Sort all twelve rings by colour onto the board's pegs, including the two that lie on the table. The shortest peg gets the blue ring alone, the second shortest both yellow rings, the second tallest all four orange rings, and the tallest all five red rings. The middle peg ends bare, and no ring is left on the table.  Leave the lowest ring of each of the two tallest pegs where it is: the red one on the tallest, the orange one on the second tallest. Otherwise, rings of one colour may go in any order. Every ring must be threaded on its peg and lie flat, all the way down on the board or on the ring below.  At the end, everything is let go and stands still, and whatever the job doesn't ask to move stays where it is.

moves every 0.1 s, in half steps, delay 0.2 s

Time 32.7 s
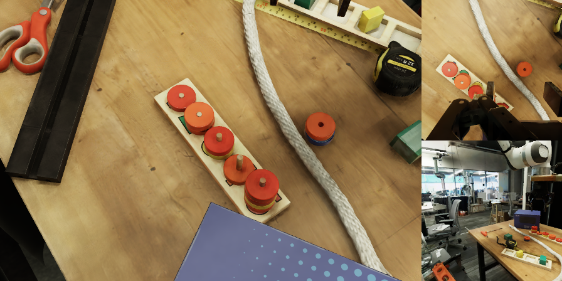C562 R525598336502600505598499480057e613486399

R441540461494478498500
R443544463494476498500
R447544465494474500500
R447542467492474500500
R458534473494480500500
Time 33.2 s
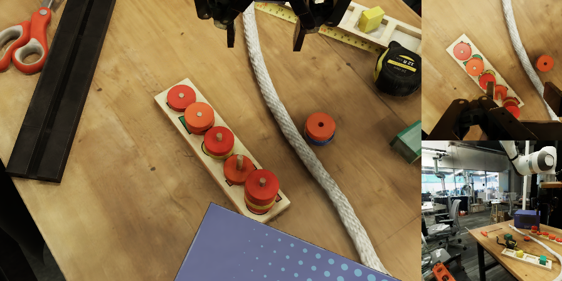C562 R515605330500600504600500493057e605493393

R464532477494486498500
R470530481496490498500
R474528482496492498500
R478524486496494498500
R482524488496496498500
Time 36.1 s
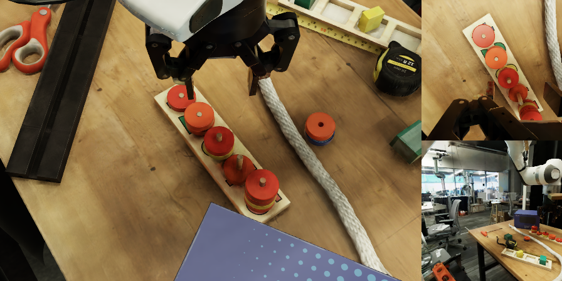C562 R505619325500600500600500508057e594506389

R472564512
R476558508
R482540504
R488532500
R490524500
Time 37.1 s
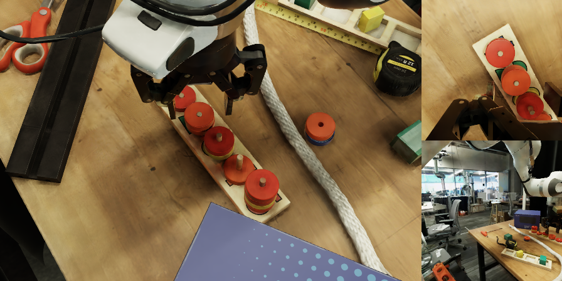C562 R499634328500600500600500509057e588515387

R498516500
R498514498
R498510498
R498506498
hold
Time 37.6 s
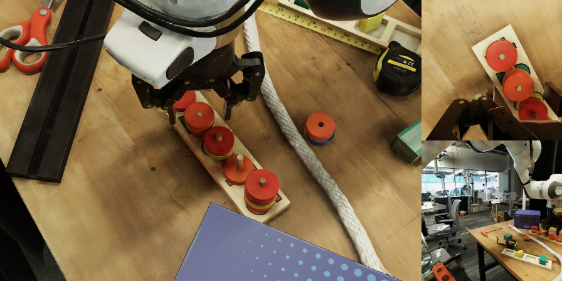C562 R499637328500600500600500509057e587517387

hold
hold
R500500500500498500460
R500500502500498500460
R500500502500498500460
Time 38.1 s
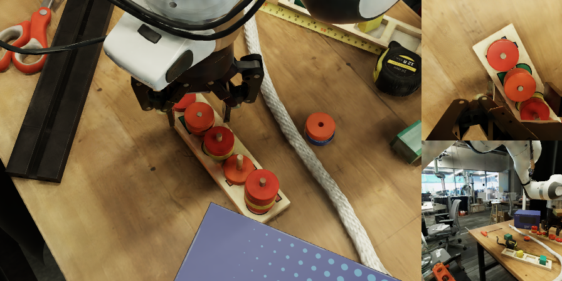C562 R499638328500600500600500510056e587517386

R500500502500500500460
R500500502500500500463
R500502502500500500465
R500502502500500500465
R502496502500500500465
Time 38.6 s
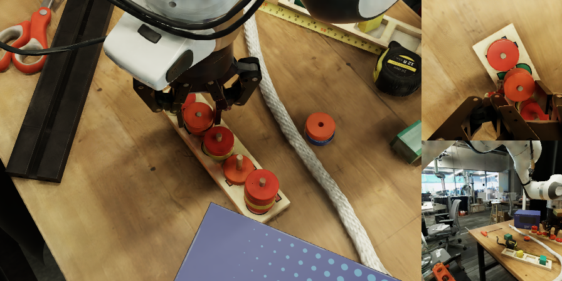C562 R499638328500600500599500510036e587517387

R502490502
R506480506
R510468508
R512448504
R516432500
R534420473
R551416451
R563434437
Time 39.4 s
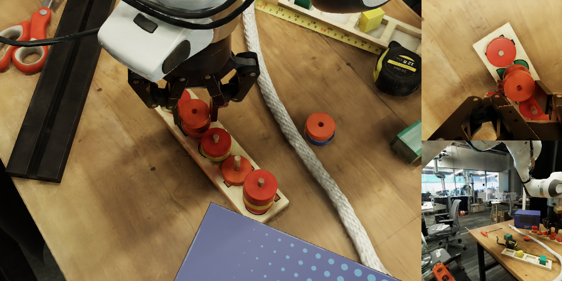C562 R498633326498600499599502510036e588516387

R563456437506502496490
R553474447506504496490
R537486469506506498490
R526498482506506498490
R520506490506506498490
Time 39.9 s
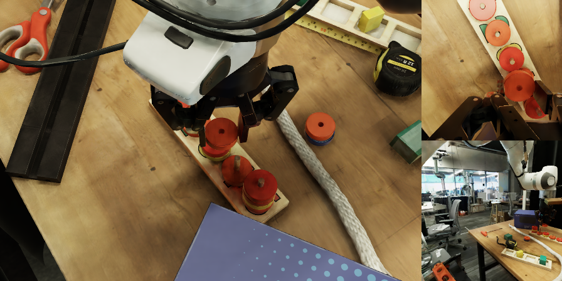C562 R506624314500600497599501513036e592512385

R518510492506506498490
R518512492506506500490
R514514494506504500490
R512514498506504500490
R508514500506504500490
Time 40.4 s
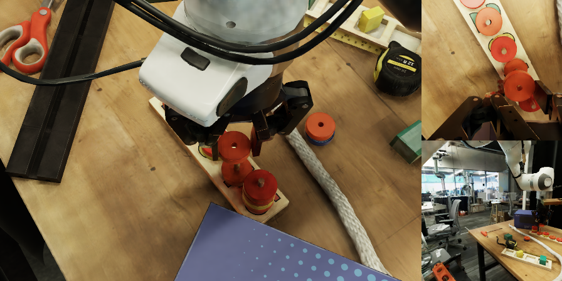C562 R509626311500600497599500512036e593513383

R504514502506506502490
R502514504504506502490
R500508502504506502490
R500504502504504504490
R500500502504504504490
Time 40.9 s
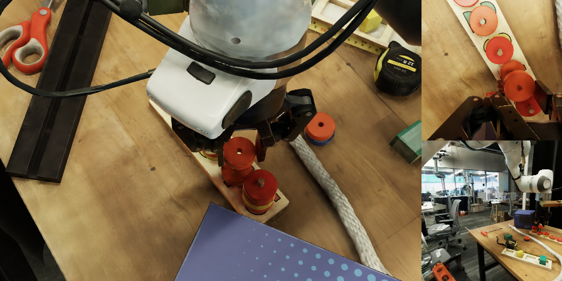C562 R510629311501600498599499512036e593514382

R500498502504504504490
R500498502504504502490
R502498502504504502490
R500502500504504502490
R498504500
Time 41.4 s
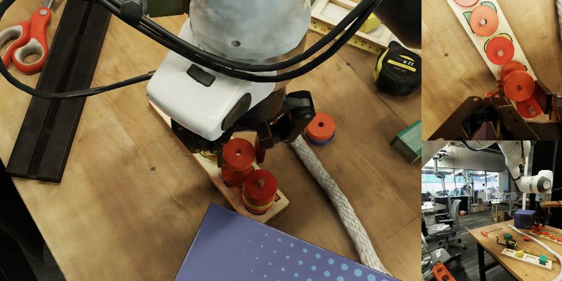C562 R510629311501600498599499512036e593514382

R496504500
R496504502
R494502502
R494502502
R494500502
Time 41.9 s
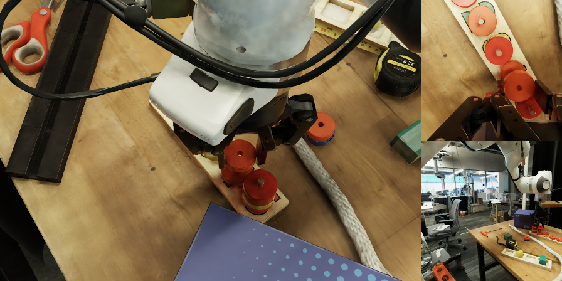C562 R511630310501600499599500511036e593514382

R494500502
R494500502
hold
hold
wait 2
R504498502
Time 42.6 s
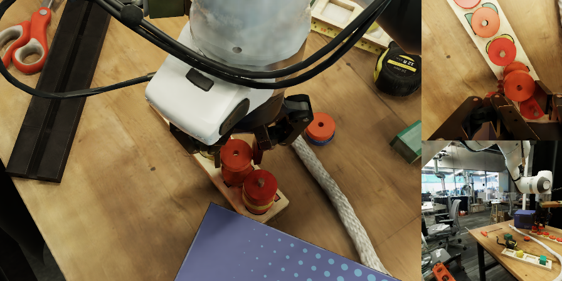C562 R510630311500600500599500510036e593515382

R506498502
R506498504
R504498504
R504498504
R504498504
R504498504
R504498504
R504498504
R504498504
R504498504
R504498502
R504498502
R504498502
R502498502
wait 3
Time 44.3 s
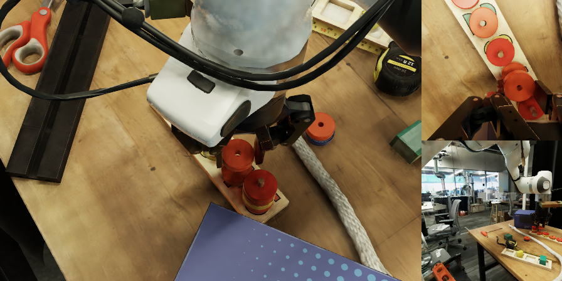C562 R510630311500600500599500510036e593515381

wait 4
R500502500
R498504498
R498504498
R496504498
R496504498
R496504498
R496504498
R496504498
R496504498
R496504498
R496504496
R496504496
R498504498
R498504498
R498504498
hold
hold
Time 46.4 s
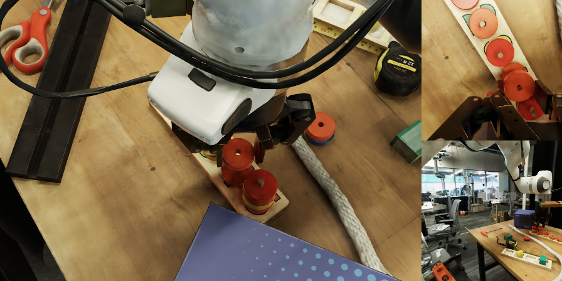C562 R510630311500600500599500510036e593514382

hold
R498500496
R498500496
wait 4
R500506498500500502490
R500510498498500502490
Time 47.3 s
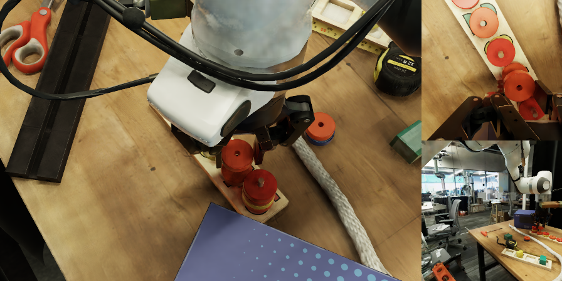C562 R510630311500600500599500510036e593515381

R502516500
R504520500
R506520502
R506518504
R508518504
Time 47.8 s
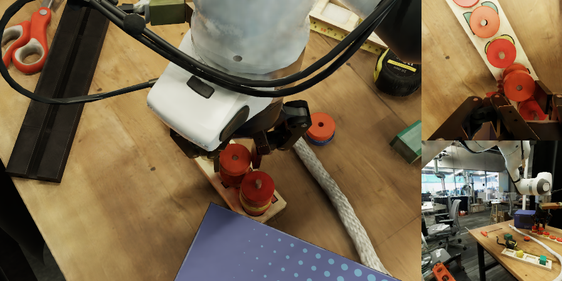C562 R509632310499600499599501510036e592516381

R508518504
R508516504
R510516504
R510514504
R510510506
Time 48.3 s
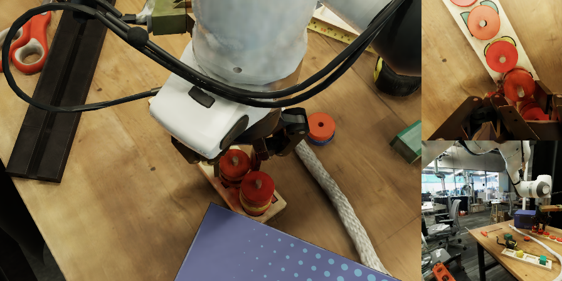C562 R509636310499600499599501510036e592517381

R510506506502500498490
R510502506
R510500504
R510500504
R510500504
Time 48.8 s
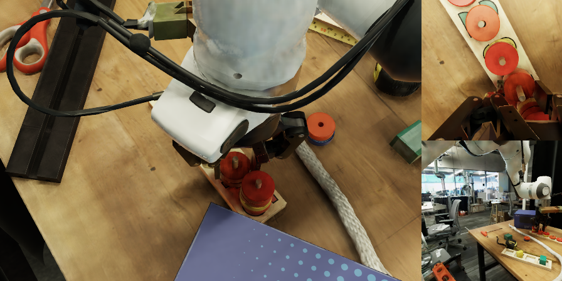C562 R510638311499600499599501510036e591518380

R508500504
R508500506
R508500506
R508500506
R508498506
R508498506
R508498504
R506498504
R504498504
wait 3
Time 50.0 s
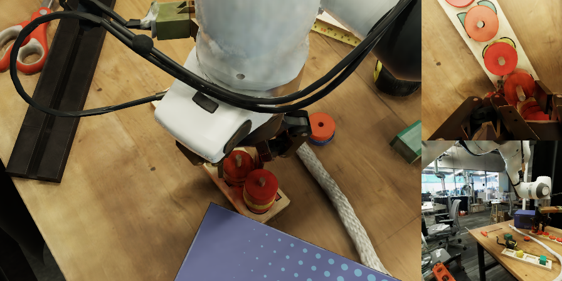C562 R511638311500600500599500510036e591518380

hold
hold
hold
R498498498500500500522
R498498498500500500522
R498492498500500500522
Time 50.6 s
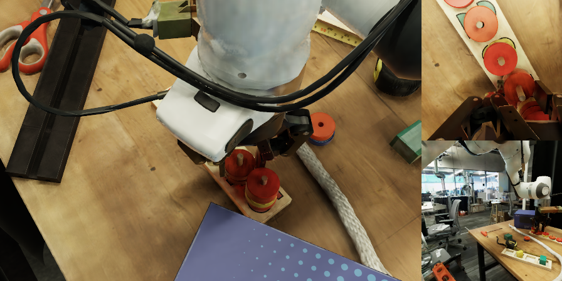C562 R511638311500600500599500510036e591518381

R496486498500500502515
R496476498500500502507
R498466498
R498452498
R498442500
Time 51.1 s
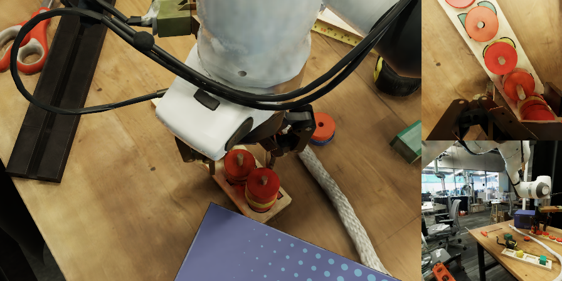C562 R511636311500600500599500510057e592517381

R486444514
R473448530
R455472551
R443494567
R443508565
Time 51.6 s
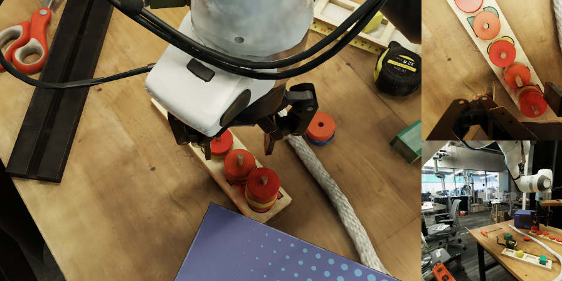C562 R509627313500600501600500509057e593513383

R449528559
R455538545
R461544533498494500500
R468540517496494502500
R474540506496494502500
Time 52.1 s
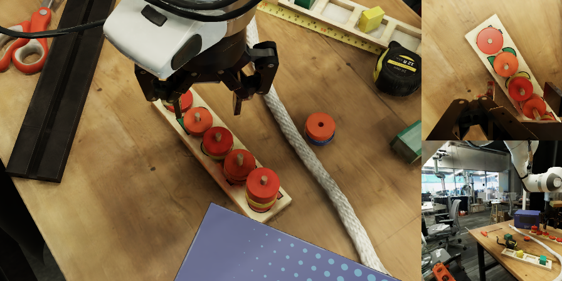C562 R501628324500600502600499507057e590513387

R478538496496494504500
R482538492496494504500
R482534490494494504500
R482532492494494504500
R482528492494494504500
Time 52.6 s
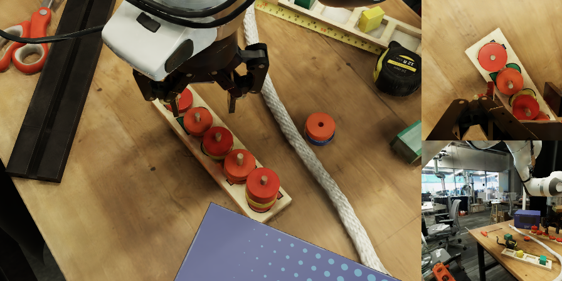C562 R500634329502600502600498508057e588515388

R484528492496494504500
R484526492496496504500
R484526492496496504500
R484520492494496504500
R482516490494496504500
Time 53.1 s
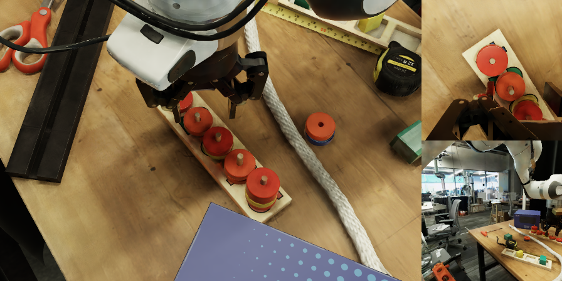C562 R501638329502600502600498508057e587517387

R482512490494496504500
R482510490496496504500
R482510490496496504500
R482510490496496504500
R484510492496496504500
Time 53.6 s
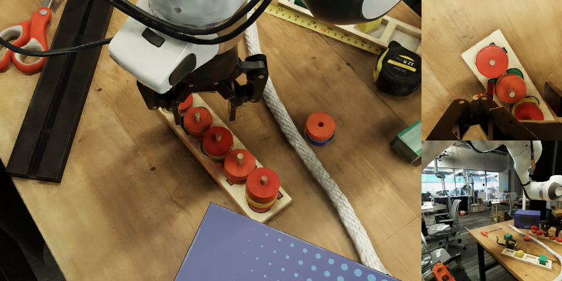C562 R500639329502600502600498508057e587518387

R488508494
R490504496
R494500496
R496498496
hold
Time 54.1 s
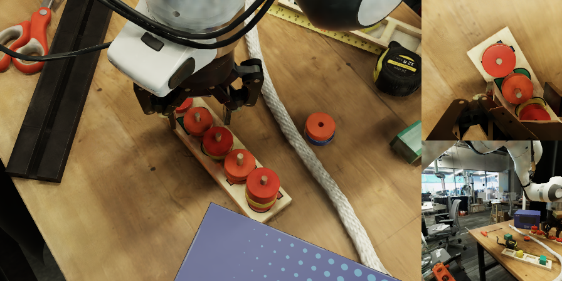C562 R499640328500600501599500510057e586519387

hold
hold
hold
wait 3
R502500502500500498460
R502500502500500498460
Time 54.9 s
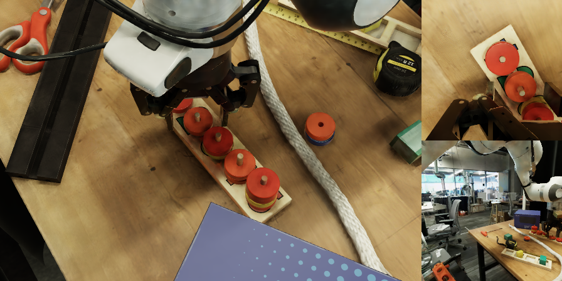C562 R498640327499600500600501510057e586519387

R502500502500500498460
R502500502500500498460
R502500502500500500463
R502500502500500500465
R500500502500500500465
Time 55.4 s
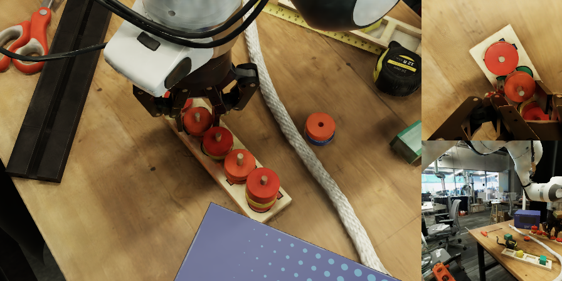C562 R498640327500600500600500510036e586519387

R502494502500500500465
R502490502
R506480504
R510470506
R510454506
R514442508
R518428500
R524420492
